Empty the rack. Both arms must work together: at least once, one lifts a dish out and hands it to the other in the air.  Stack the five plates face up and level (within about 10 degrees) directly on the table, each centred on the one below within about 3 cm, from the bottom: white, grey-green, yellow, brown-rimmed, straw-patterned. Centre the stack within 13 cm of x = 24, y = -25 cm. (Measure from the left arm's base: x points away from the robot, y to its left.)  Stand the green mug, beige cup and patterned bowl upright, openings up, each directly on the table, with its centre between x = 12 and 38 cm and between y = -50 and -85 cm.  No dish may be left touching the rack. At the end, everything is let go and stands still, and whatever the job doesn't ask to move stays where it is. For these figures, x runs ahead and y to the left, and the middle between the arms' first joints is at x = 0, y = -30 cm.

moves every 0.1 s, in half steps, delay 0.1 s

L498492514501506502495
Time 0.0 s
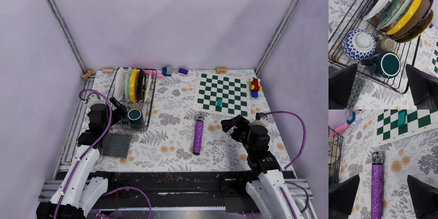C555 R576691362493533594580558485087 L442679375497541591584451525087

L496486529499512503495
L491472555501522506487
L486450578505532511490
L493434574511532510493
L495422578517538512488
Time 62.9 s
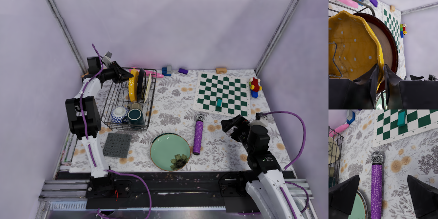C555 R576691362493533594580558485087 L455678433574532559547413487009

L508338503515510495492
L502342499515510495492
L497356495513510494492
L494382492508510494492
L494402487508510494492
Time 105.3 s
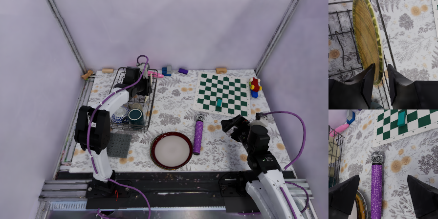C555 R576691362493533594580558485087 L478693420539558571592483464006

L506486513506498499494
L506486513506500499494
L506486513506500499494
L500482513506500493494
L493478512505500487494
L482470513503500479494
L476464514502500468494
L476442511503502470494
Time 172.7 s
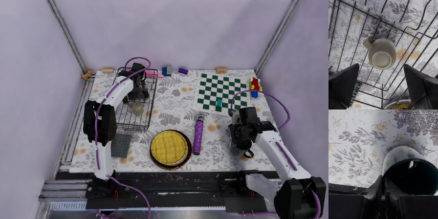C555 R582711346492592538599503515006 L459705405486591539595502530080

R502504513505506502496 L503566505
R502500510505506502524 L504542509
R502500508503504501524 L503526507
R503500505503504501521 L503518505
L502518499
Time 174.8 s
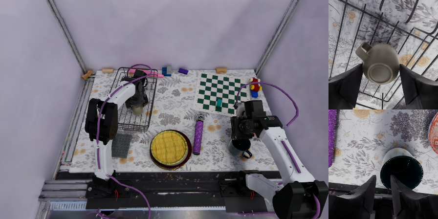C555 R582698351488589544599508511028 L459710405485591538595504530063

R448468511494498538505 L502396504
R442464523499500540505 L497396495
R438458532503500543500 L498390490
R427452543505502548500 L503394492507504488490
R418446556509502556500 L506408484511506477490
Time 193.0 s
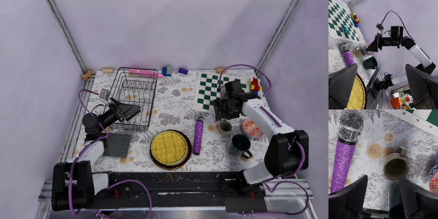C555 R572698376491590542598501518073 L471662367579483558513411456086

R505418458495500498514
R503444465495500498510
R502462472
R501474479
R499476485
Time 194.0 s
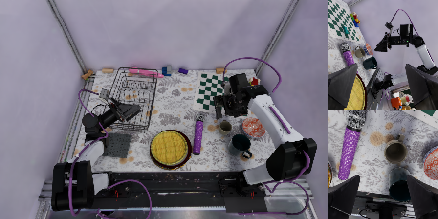C555 R572687371491591541598502518086 L471662367579483558513411456086

hold
R504504503
R504504503
R502504504
R502504504
R502502504
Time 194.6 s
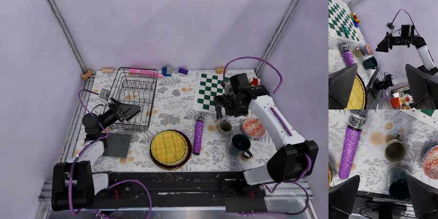C555 R573687371491591541598501518086 L471662367579483558513411456086

R501504502
R501504502
R499504503
R499502503
hold
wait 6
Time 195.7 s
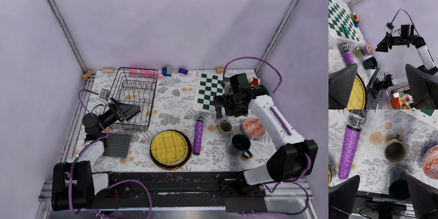C555 R573687371492591540598501518086 L471662367579483558513411456086

hold
hold
hold
hold
hold
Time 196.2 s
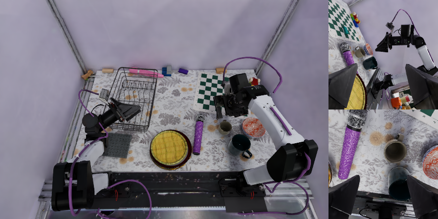C555 R573687371492591540598501518086 L471662367579483558513411456086

done
